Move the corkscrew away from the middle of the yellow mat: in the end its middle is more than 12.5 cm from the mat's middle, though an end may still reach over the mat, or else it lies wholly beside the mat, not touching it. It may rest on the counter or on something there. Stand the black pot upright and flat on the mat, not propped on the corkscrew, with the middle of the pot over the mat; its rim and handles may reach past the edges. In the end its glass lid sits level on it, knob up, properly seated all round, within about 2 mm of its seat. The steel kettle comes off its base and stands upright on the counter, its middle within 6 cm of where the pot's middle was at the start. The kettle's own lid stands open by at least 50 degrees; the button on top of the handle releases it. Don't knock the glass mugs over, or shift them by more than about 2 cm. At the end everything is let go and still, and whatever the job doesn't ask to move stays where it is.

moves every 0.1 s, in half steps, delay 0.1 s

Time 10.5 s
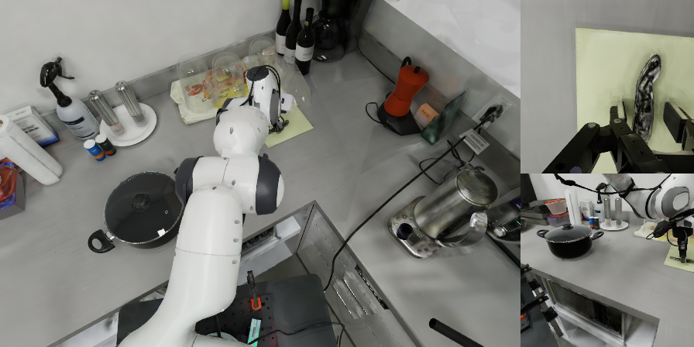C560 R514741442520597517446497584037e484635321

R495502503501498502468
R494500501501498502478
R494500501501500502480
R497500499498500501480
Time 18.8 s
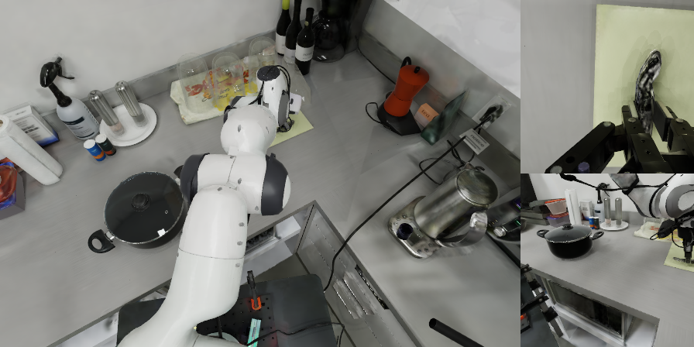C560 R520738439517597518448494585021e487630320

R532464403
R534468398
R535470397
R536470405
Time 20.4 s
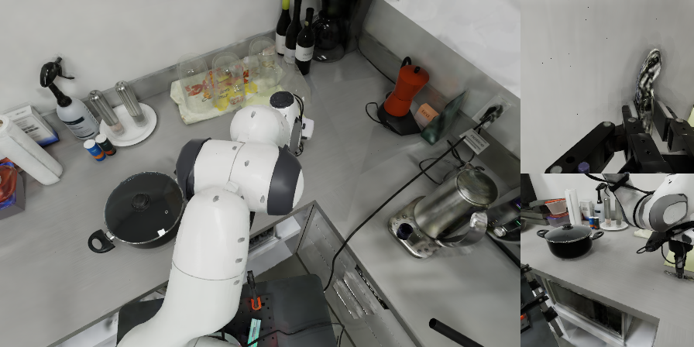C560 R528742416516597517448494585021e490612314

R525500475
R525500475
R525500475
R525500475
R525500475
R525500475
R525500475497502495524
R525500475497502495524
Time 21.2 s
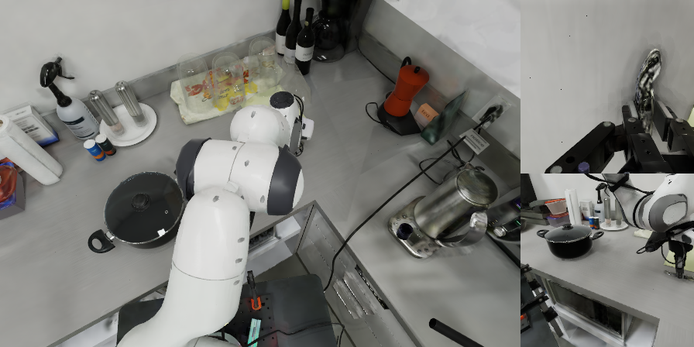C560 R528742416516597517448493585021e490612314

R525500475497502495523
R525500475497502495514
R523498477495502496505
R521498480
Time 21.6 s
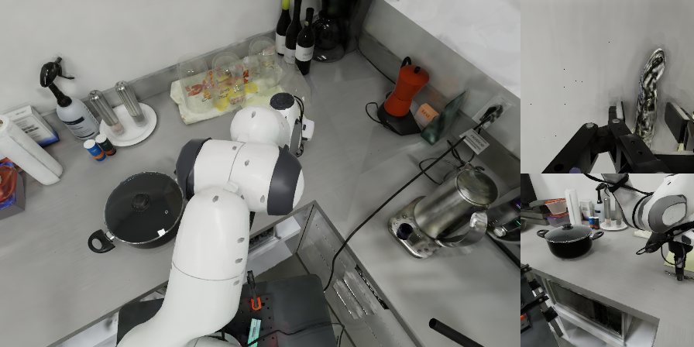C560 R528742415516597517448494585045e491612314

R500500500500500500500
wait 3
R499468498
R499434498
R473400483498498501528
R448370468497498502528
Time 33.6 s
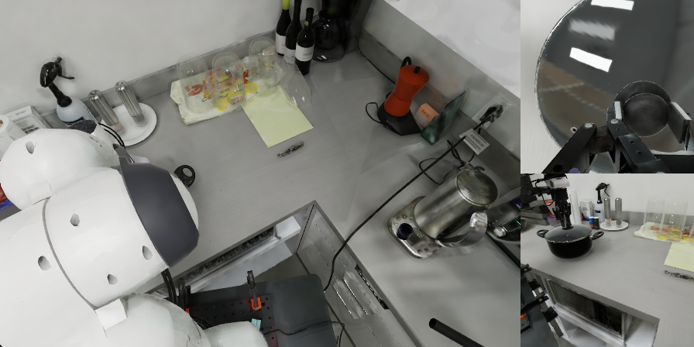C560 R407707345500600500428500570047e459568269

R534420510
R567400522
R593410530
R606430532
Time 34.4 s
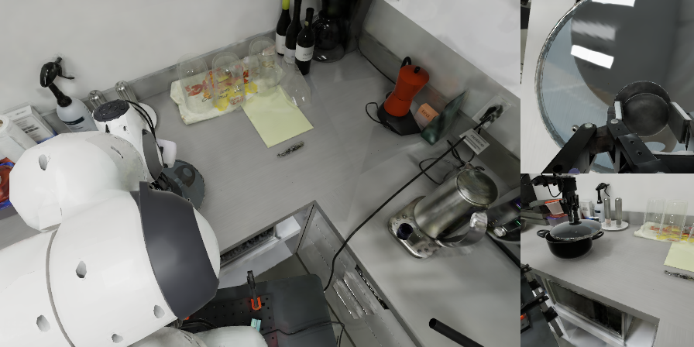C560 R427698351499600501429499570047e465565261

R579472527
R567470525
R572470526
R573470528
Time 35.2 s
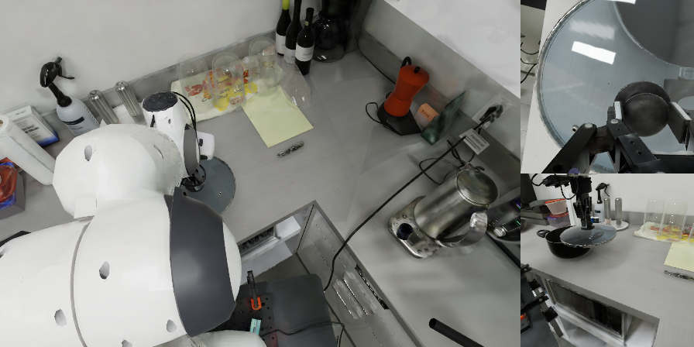C560 R450698357499600500429499570047e469565262

R579470538
R567470537
R569478540
R571486543
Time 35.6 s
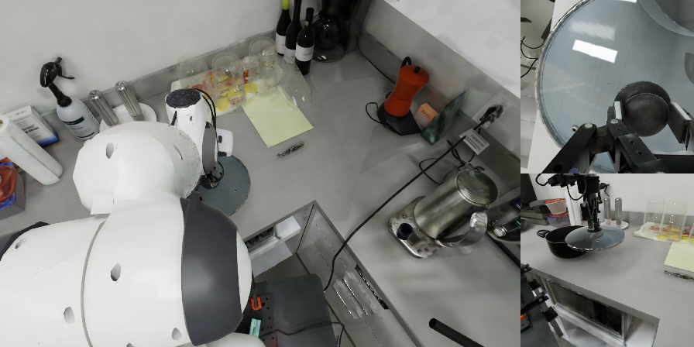C560 R461698359499600501429499570047e471565262

R580494547
R565494545
R555520544
R542542542
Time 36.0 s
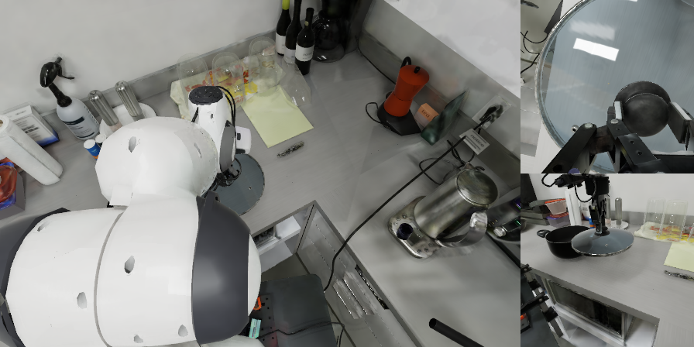C560 R472699361499600500429499570047e473566265

R538562543
R528552542
R519560540
R510566539
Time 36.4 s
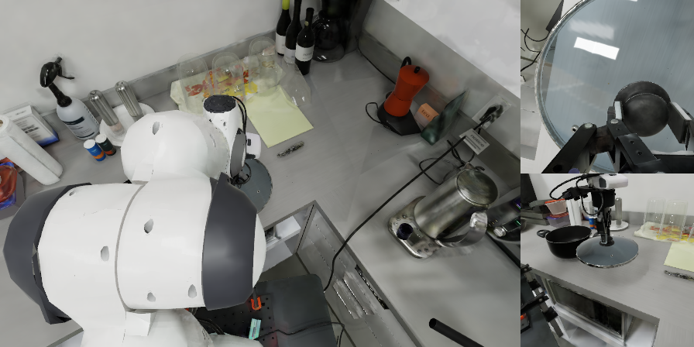C560 R477708362499600499429500570047e474568272

R503572536
R500562535
R499558533
R500548535
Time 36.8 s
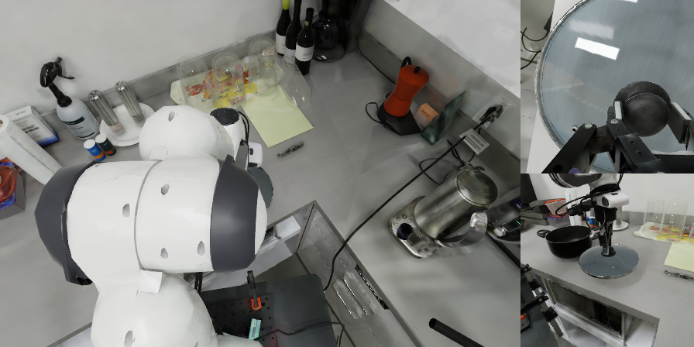C560 R478719363500600499429500570047e474572280

R500540535
R499534533
R499528533
R499520533
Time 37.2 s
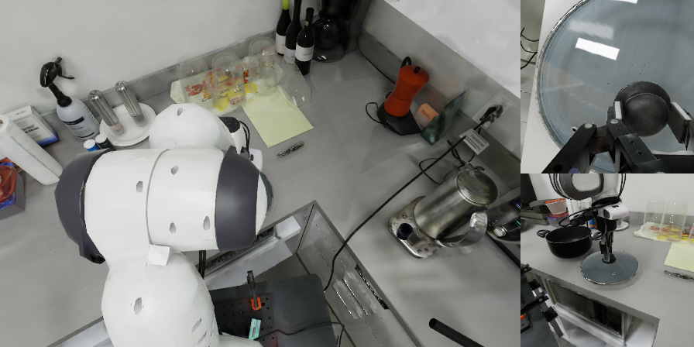C560 R478727363500600499429500570047e474576286

R498516532
R498512532
R498512532
R499512529
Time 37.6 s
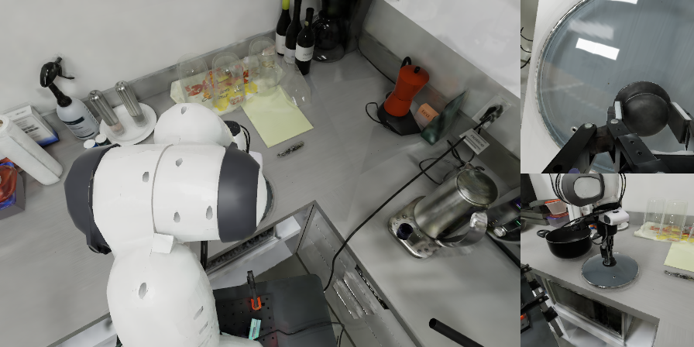C560 R478730363500600499429500570047e474578289

R499510529
R499504529
R499498529
R499498529
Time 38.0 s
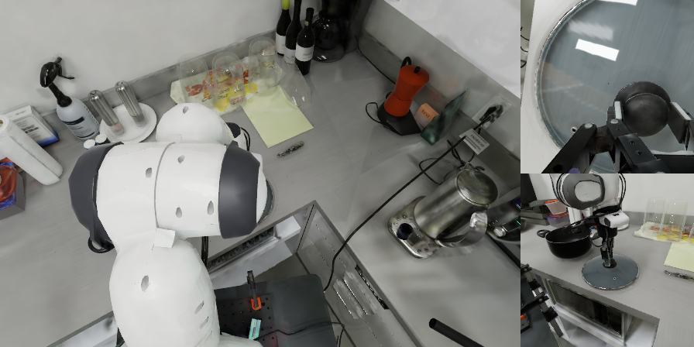C560 R478732363500600499429500570047e474579291

R499498529
R499498529
R498498524
R498500515
R496500505
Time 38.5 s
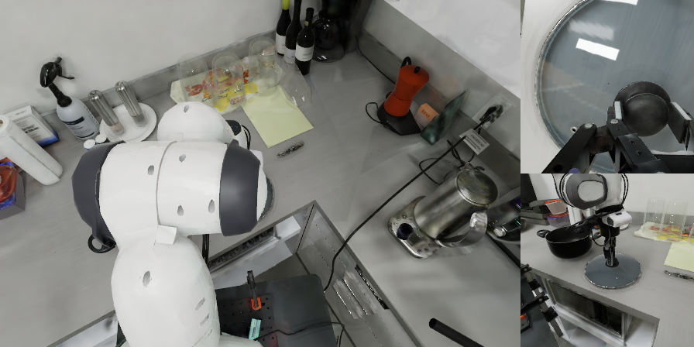C560 R479732367500600501428499570047e474579292

R495500499
R494500494
R496500493
R498500492497500499518
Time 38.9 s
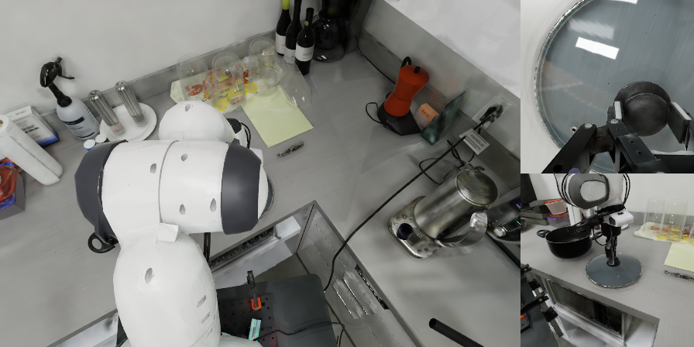C560 R478732368500600501428499569047e475580292

R499500494499500498518
R499500494499502498518
R500500493499502498510
R500500493
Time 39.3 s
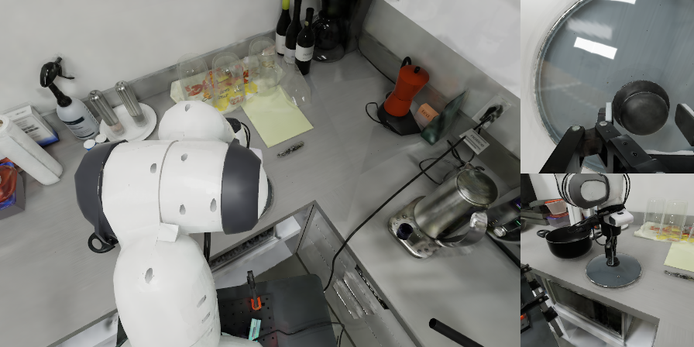C560 R478732368499600500428499569064e474580292

R500500493
R500500493
R500500496
R500500496
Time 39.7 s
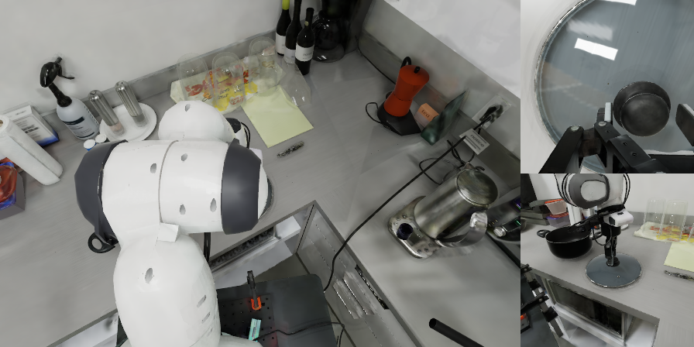C560 R478732368499600500428500570064e474580292

R501500495
R502500496
R504498495
R503468498
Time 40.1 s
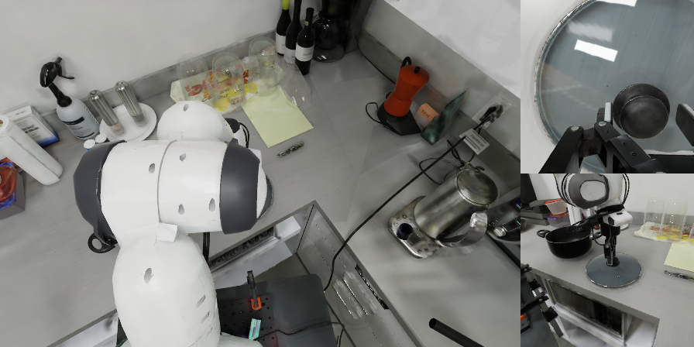C560 R478732367500600499428500570064e474580292

R501436497
R492396491
R482366483
R460358461
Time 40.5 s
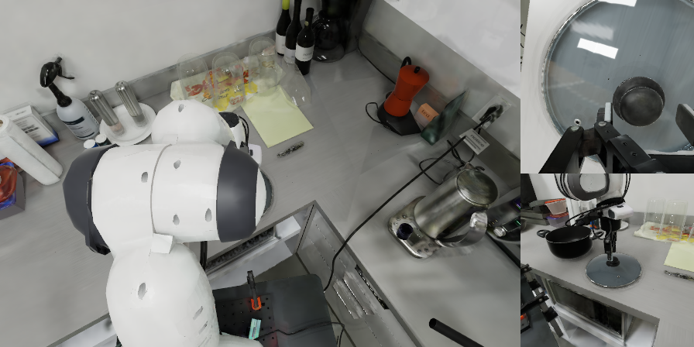C560 R478725367500600499428501570064e474576287

R443362441
R431396429501498502482
R425426424501498502482
R426450425503498501486
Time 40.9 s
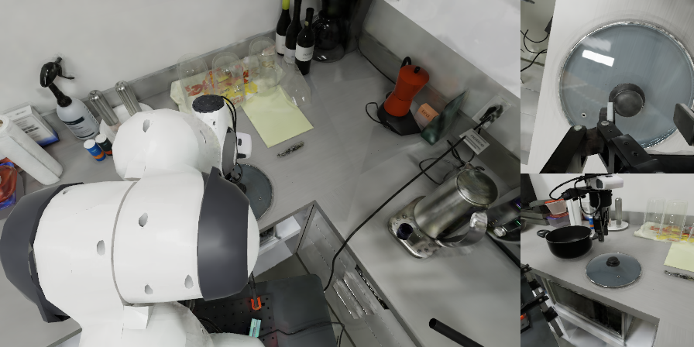C560 R470706361500600499428501570055e472568271

R427472427
R427482430
R427488430
R424490434
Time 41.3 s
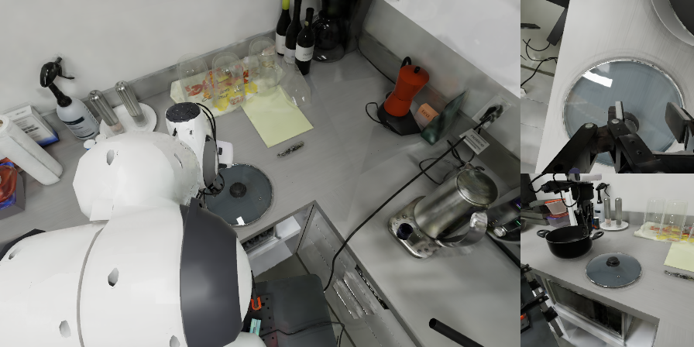C560 R459702351500600499428501569046e471564260

R424490436
R425492438
R423492439
R421492440
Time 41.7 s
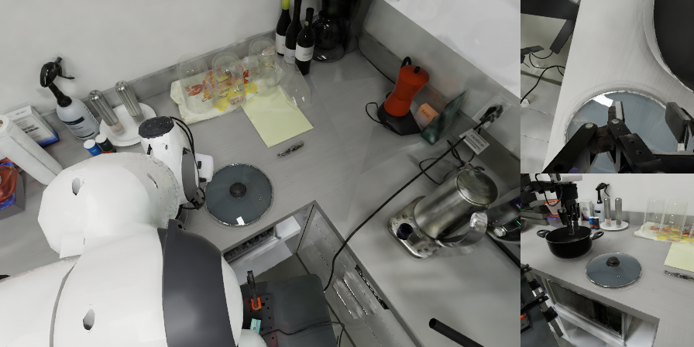C560 R448702340501600498428502569046e469563253

R425492445505502504500
R441492461505502504500
R448492468505502504500
R455492476505502504500
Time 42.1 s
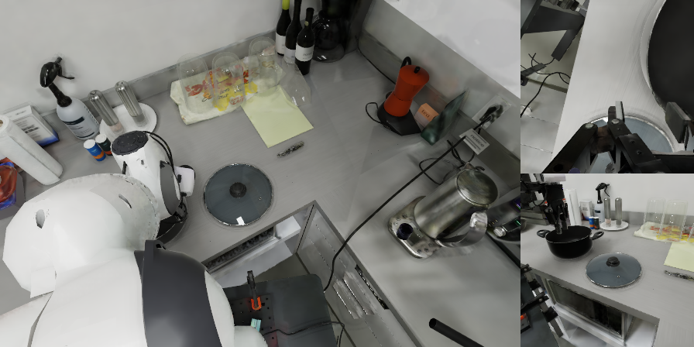C560 R439702331502600498427503569046e469562247

R456494478503502505500
R458494481503502505500
R463494485503502505500
R468494489503500505500
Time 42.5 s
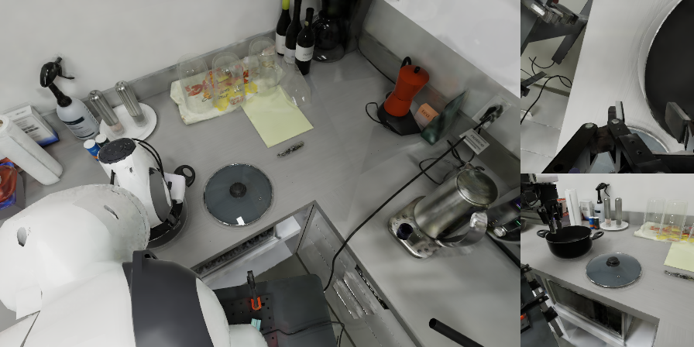C560 R434702327502600498428503569046e468562244

R470494493503500505500
R470494493503500505500
R470494493505502504500
R470494493505502504500
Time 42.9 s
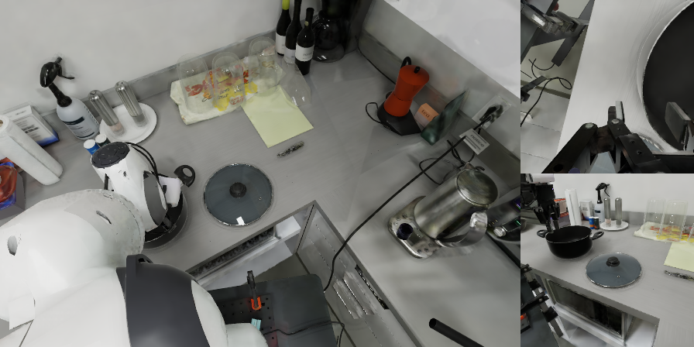C560 R432702325502600498428503569046e468562243

R475494497503502505500
R479494501504500507500
R484494505504500507500
R485494507503500505500
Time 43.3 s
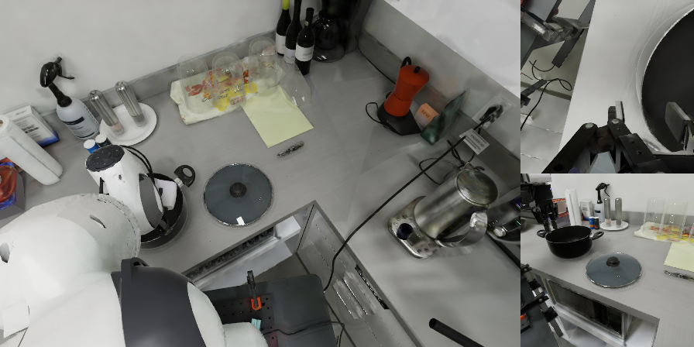C560 R430702323502600498428503569046e468562242

R485494507503500505500
R485494507503500505500
R486494508505500504500
R491496508
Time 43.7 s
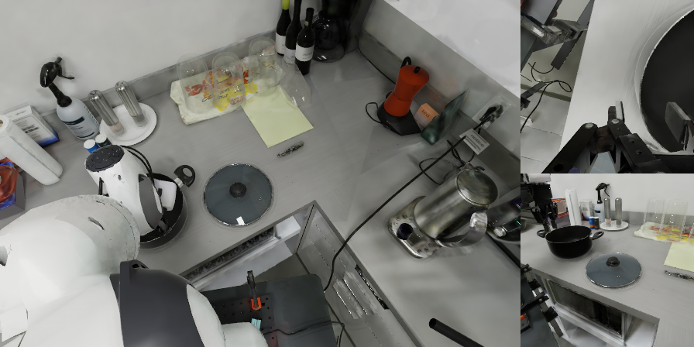C560 R429701323501600498429502570046e468562242

R497498507
R500502504
R504502502
R505502501
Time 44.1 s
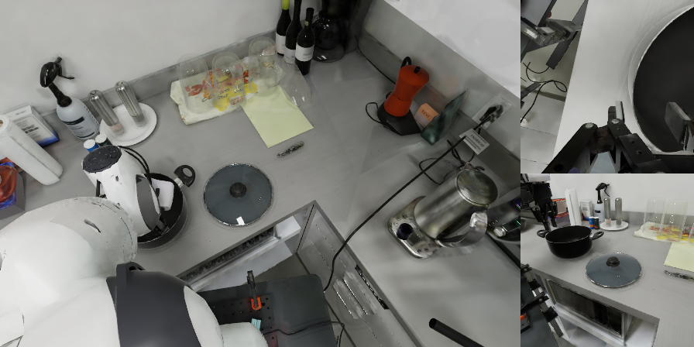C560 R428700324500600500428500570046e468562241

R505502501
hold
hold
hold
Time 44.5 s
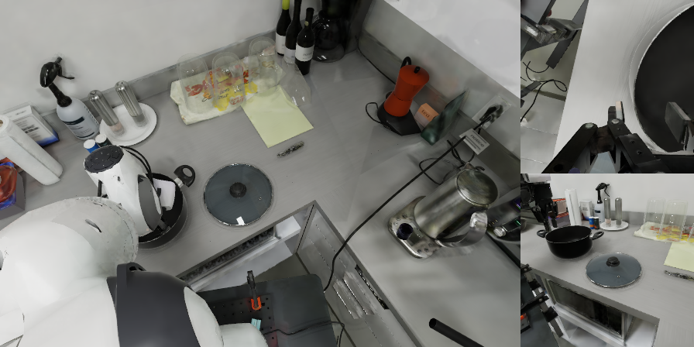C560 R428701324500600500428500570046e468562241

hold
R500530500
R502560499
R503570498
R503584498
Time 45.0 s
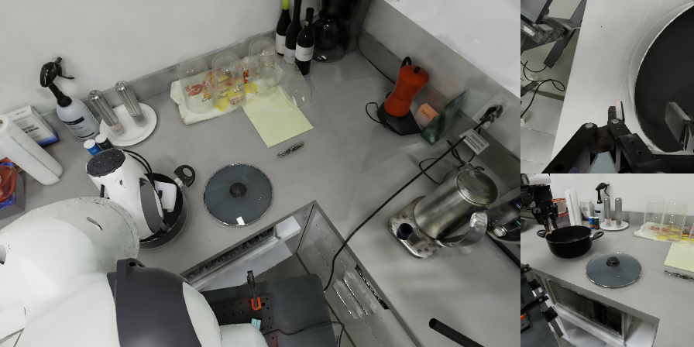C560 R429703324499600501428499570046e467562243

R501582502
R500578504
R498560504
R496552505
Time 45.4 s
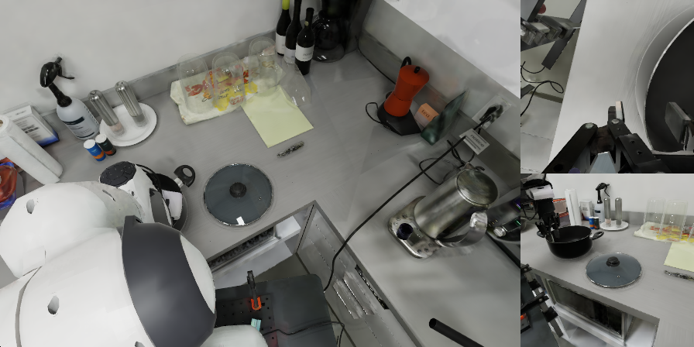C560 R430713323499600501428499569046e465563253

R494544506
R494538506
R494536506
R495532508
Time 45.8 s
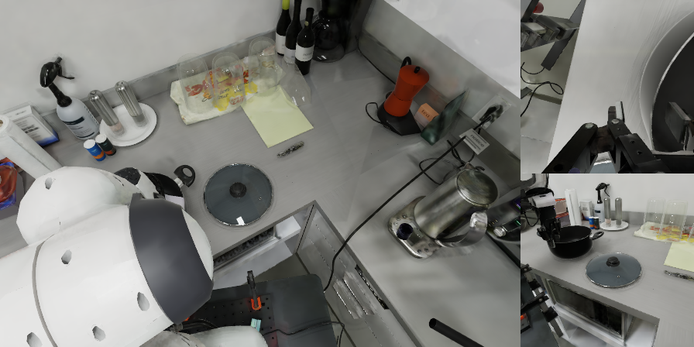C560 R430719323499600501427499569046e464564259

R494532509
R495530510
R495532510
R497526511
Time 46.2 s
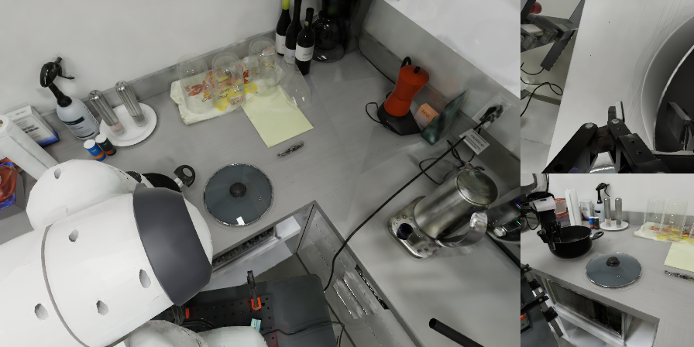C560 R429722323499600501427499569046e463565263

R498522513
R500516512
R500512512
R500512512
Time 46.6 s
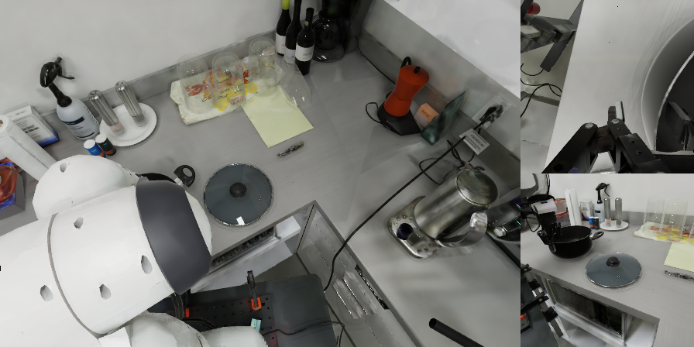C560 R429723322499600501427499569046e463566265

R500510512499502498460
R499510510497502499460
R499508505497500499460
R498506501497500499468
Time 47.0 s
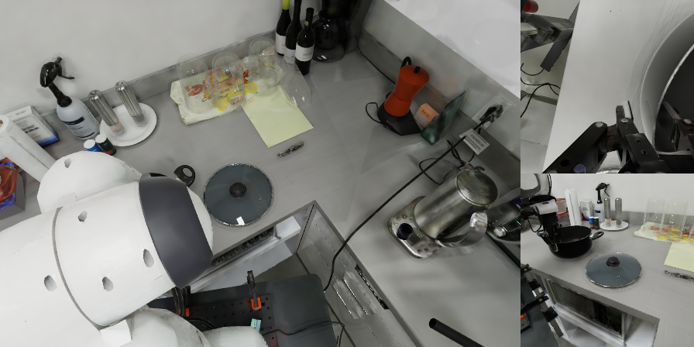C560 R429724324500600500428499569027e463567267

R499502498499500498478
R499498498500500500488
R501498495
R501498495
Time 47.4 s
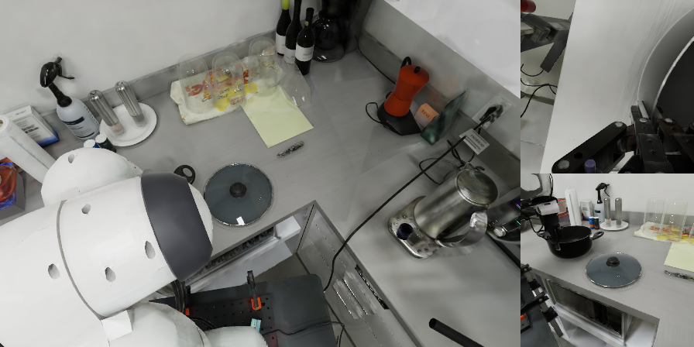C560 R429725325500600500428500570005e462567268

R501498495
R501498495
R501498495
R501498495
R501498495
R501498495
R501498495
R501498495
R501498495
R501498495
R502498496
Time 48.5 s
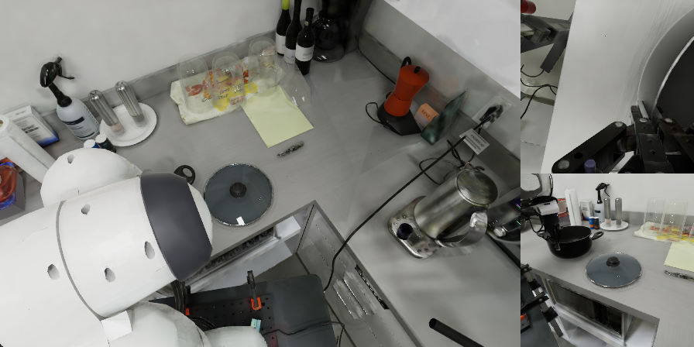C560 R429725324499600500429500570005e462567268

hold
hold
hold
R501472502
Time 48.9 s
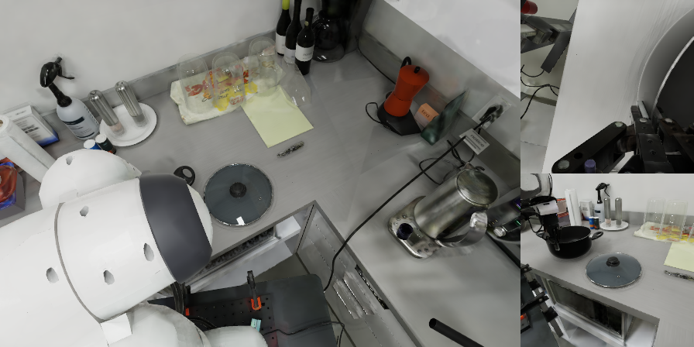C560 R429725324500600500428500570005e462567267

R501446502
R506404510
R508366521
R528352558507506500496
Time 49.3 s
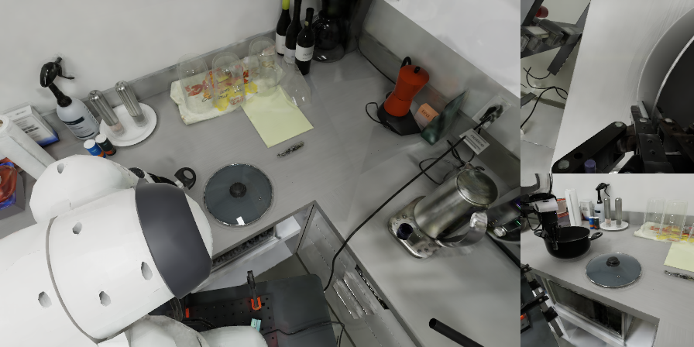C560 R431721322500600496428503569005e463565262

R547352589512512500495
R541386587513512502495
R550422594511516503495
R556452595508516502495
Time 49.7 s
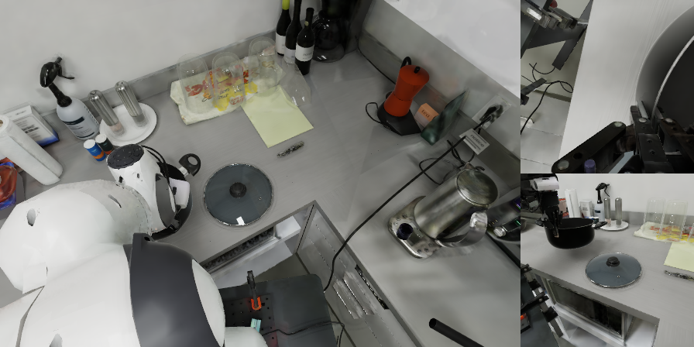C560 R436706327501600497430503572006e467562248

R560466602505516501495
R546472591504512500495
R550476601504512500495
R553478606506514499495
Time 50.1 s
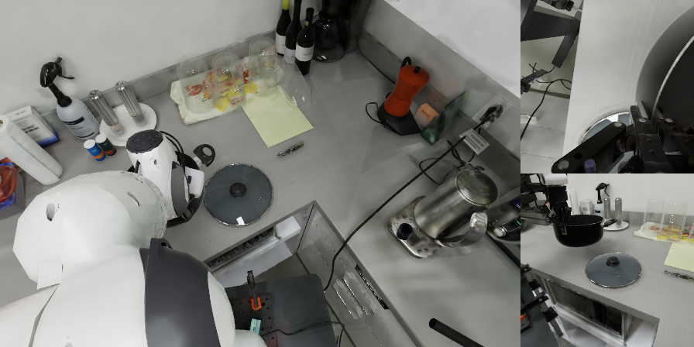C560 R444703334499600498435501576006e469562249

R562480617506514499495
R552480602506512499495
R557482606505512497495
R561482608503512498495
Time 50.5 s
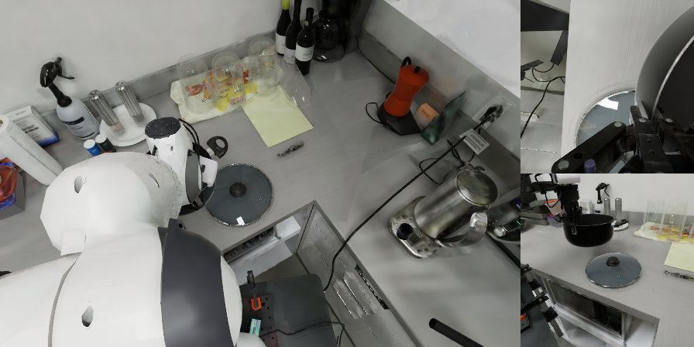C560 R451703343499600498440501580006e469563255

R568482615505514497495
R558480603505512497495
R562482605505512497495
R565482606505512497495
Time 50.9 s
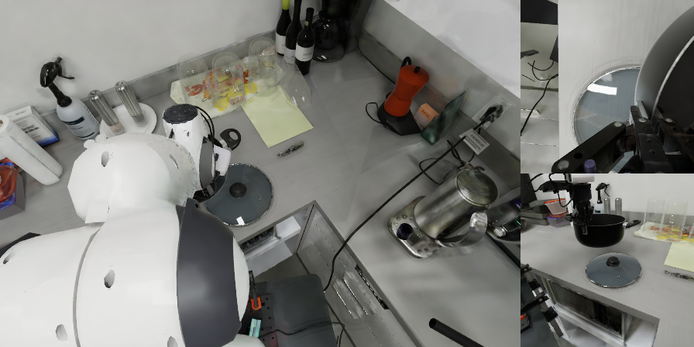C560 R459703351499600498445501583006e471564261

R571482613505514497495
R561482601505512497495
R565484603505512497495
R569484606503512498495
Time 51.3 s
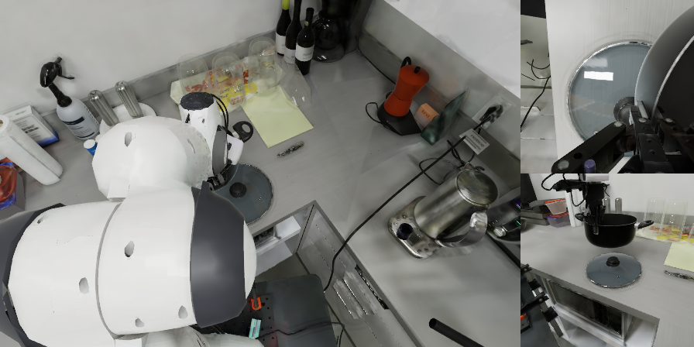C560 R466702360499600498449501586006e472566267

R576484613502514496495
R565484599505512497495
R567484602505512497495
R570486603505514497495
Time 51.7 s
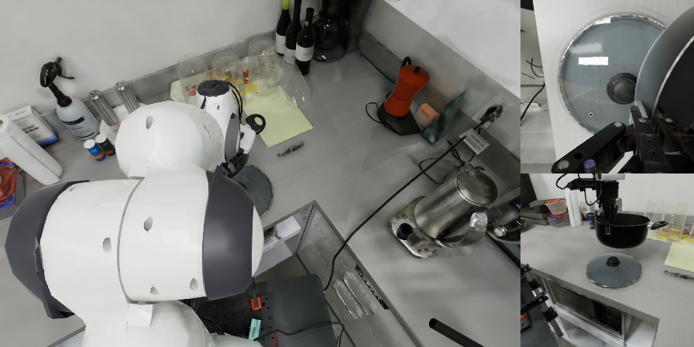C560 R474702369499600498454501589006e473569274

R578484609503514498495
R565484596503512498495
R570486600503514498495
R571486602503514498495
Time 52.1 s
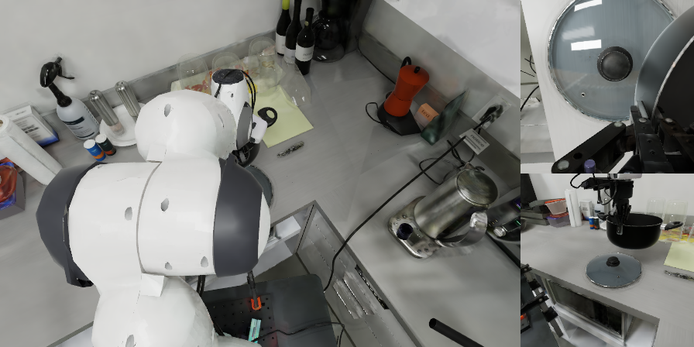C560 R481702377499600498459501591006e475572280

R577486610503516498495
R564486594504514500495
R567488598504516500495
R570490600504516500495
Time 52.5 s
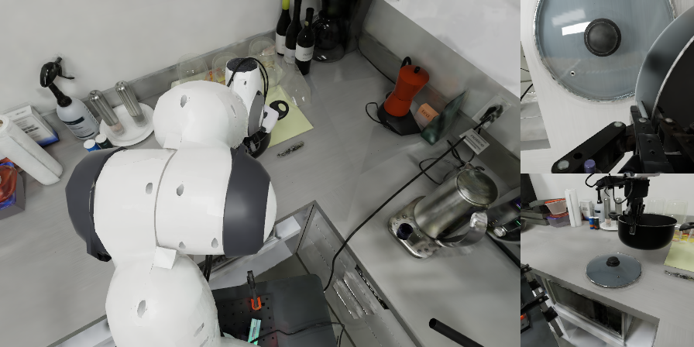C560 R489702386500600498463502593006e477576286

R577488608504518500495
R566488593504516500495
R570492596504516500495
R572494599504518500495
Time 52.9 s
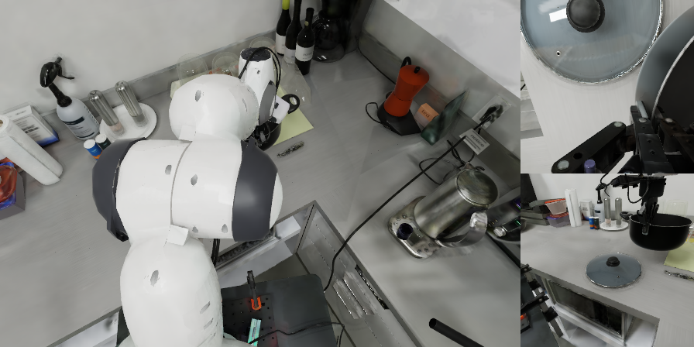C560 R497702395500600498468502595006e479580292

R579496606504520500495
R568496592504518500495
R568512592504520500495
R567528590504520500495
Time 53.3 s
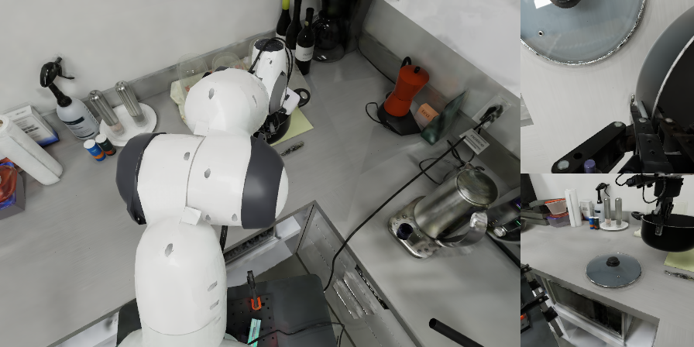C560 R505702404500600498473501596006e482587299

R570540591504522500495
R565558584503518498495
R556566573503516498495
R547564562503512501495
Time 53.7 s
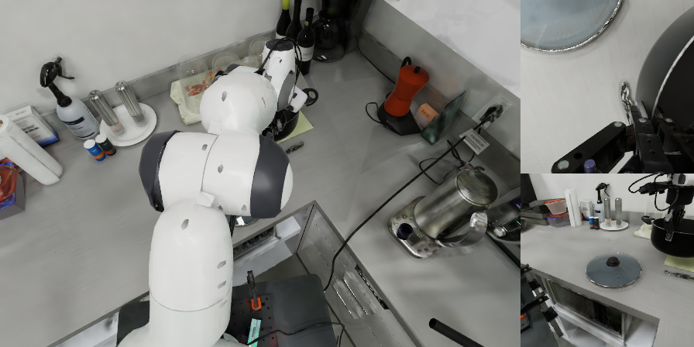C560 R511709411500600498478502597006e484595305

R537556553504510500495
R530544545504510500495
R527530540506510499495
R526522538507510500495
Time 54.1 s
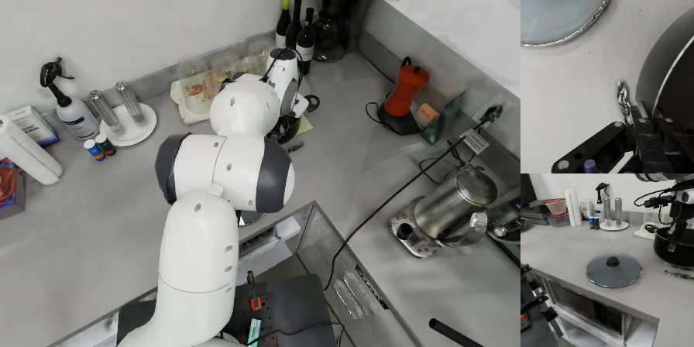C560 R513719414500600496479503598006e486603311

R525512537509510499495
R525516534507508500495
R526520531506508499495
R525526529506508499495
